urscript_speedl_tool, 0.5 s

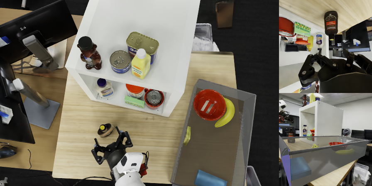R -129 869 116, -42 47 77, -88 -1 -48, 88. Camera 1085, 0 95 31, 100 0 0

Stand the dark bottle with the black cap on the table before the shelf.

halt
